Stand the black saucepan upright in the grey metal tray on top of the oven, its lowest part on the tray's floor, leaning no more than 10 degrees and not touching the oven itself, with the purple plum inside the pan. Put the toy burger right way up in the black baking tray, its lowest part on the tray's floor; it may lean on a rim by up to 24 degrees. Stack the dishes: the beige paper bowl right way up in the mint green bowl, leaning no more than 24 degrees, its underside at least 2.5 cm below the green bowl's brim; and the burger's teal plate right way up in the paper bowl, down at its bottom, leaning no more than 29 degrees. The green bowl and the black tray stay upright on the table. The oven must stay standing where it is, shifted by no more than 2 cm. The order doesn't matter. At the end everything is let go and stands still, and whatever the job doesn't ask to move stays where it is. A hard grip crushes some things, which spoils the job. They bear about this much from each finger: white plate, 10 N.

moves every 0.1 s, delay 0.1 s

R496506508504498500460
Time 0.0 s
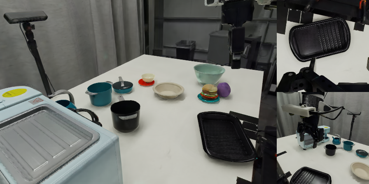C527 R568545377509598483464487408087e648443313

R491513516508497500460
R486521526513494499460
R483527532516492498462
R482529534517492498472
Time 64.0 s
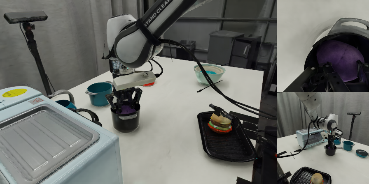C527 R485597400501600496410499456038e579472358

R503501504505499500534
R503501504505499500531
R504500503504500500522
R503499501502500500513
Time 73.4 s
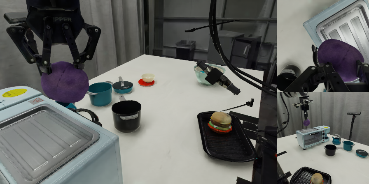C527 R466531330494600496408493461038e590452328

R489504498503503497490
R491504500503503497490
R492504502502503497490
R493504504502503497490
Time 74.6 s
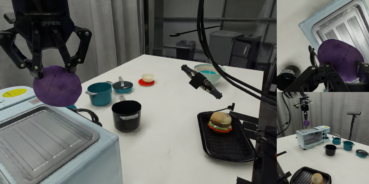C527 R463533329496600498407496463037e586454329

R501499501
R502499500
R502499500
R502500500
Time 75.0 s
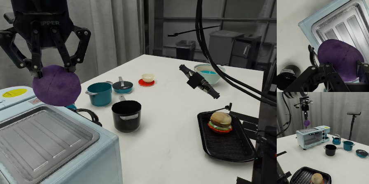C527 R463532329496600498407496463037e586455329

R502499500
R502499500
R502499500
R502499500
R502499500
R502499500
R502499500
R502500500
R502500500
R502500500
R502501500
R502501500
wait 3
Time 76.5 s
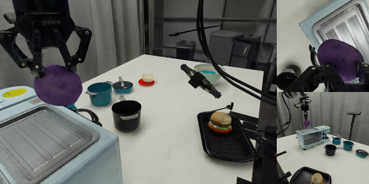C527 R463532329496600499407496463037e586454329

hold
hold
R503500511
R506500522500501500490
R511502534
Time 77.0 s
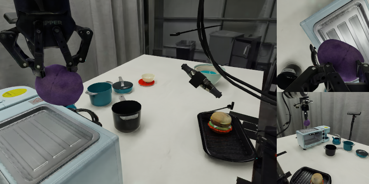C527 R464532329496600499407496463037e586454329

R514504542
R515506542499502500490
R514510541
R513513539
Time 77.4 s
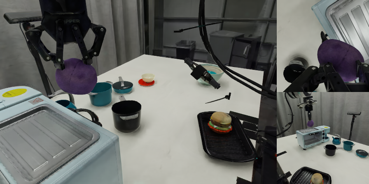C527 R468533343498600500407498464037e589453331

R512515537498501501490
R511519536
R510522536498501501490
R509523534
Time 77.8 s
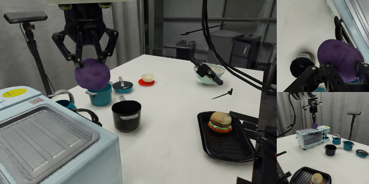C527 R473538356499600500406499465036e591452333

R509526533499501501490
R508529532
R506530530
R505532530499501501490
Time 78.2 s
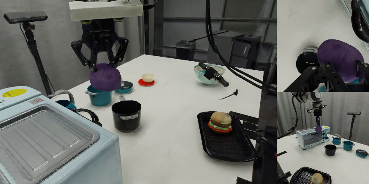C527 R478545367500600500406500466036e591453336

R504534531
R502534531
R502535533499501501490
R501535534
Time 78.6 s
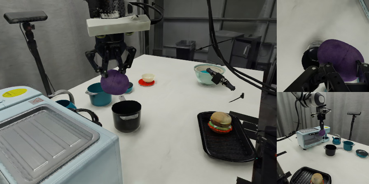C527 R482553377501600501406501467036e591453339

R501535533
R501535533499501501490
R500533531
R499530528
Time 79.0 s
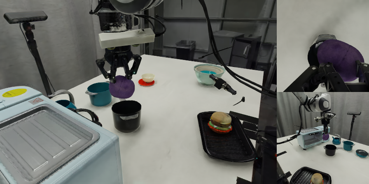C527 R486562388501600500405501468036e589456342

R497526524
R494519515
R493516512
R492514510
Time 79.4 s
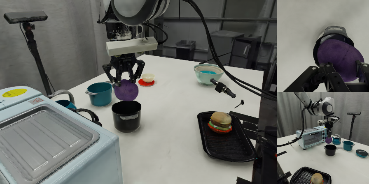C527 R488568395502600500405502469036e588458345

R492514511
R492514511499501501490
R492514510
R491513510
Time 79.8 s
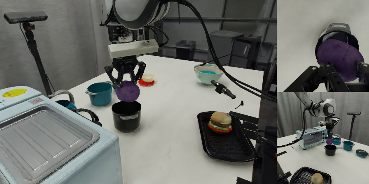C527 R489570397502600500405502469036e587458347

R490512510
R490512510
R489511509
R488509507
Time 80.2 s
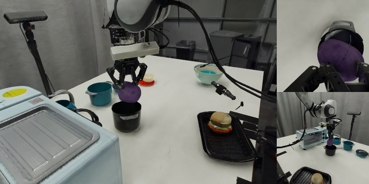C527 R490572399502600500405502470036e587459347

R487507505
R487506504
R487506503
R488506502
